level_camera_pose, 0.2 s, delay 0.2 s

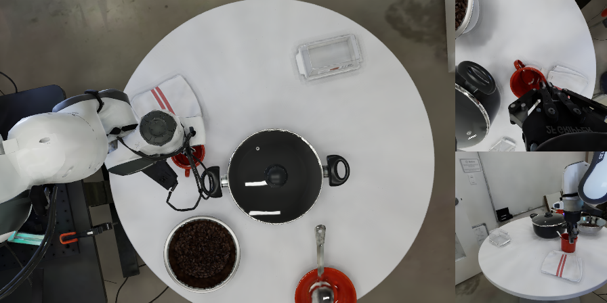R -130 1301 116, -1 100 0, -81 0 58, 3. Camera 1386, 1 100 7, 100 -1 0
R467825279499600500419500558003

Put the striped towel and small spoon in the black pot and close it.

R467825279500600500418500558038
